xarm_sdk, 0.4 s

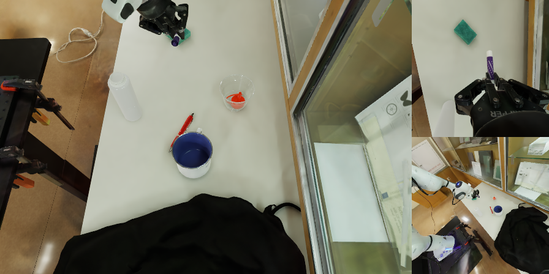R 599 182 161, 36 18 -92, 93 -15 34, 17. Camera 643 -399 697, 2 45 -89, 100 -6 -1
arm.set_servo_cartesian([599.2, 182.5, 161.5, 159.8, -12.5, 85.6])
arm.set_gripper_position(160)

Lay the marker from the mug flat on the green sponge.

arm.set_servo_cartesian([591.7, 306.4, 115.9, 176.6, -27.9, 46.5])
arm.set_gripper_position(4)
